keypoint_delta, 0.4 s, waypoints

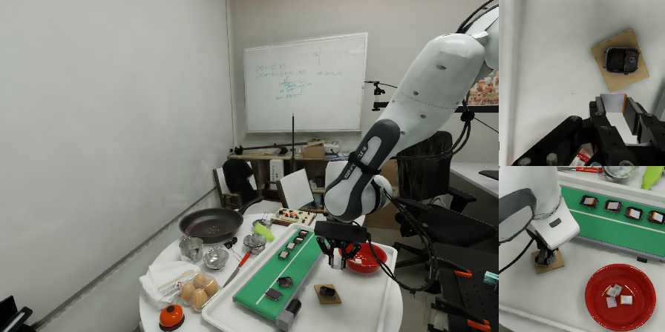R 259 500 685, 1 100 1, -91 1 42, 26. Camera 604, -1 24 97, 100 4 0

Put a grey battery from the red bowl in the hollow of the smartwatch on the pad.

R466530480482499524529499501
